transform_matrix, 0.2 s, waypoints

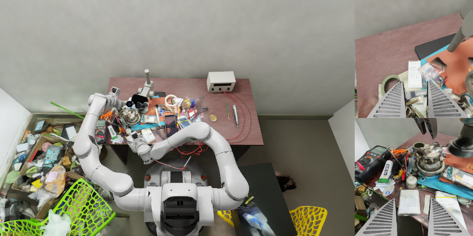R 438 290 83, 57 36 -74, 54 -84 0, 72. L 713 387 115, 51 -19 -84, -36 -93 0, 49. Camera -105 27 1388, 48 -2 -88, 0 -100 2
right matrix: 0.622 0.537 0.569 0.438 0.395 -0.843 0.364 0.290 0.676 -0.002 -0.737 0.083; gripper: 0.072
left matrix: 0.783 -0.359 0.508 0.713 -0.302 -0.934 -0.194 0.387 0.544 -0.002 -0.839 0.115; gripper: 0.049

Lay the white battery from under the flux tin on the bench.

right matrix: 0.626 0.539 0.564 0.434 0.400 -0.842 0.362 0.300 0.670 -0.001 -0.743 0.076; gripper: 0.073
left matrix: 0.783 -0.359 0.509 0.713 -0.302 -0.933 -0.193 0.387 0.544 -0.002 -0.839 0.115
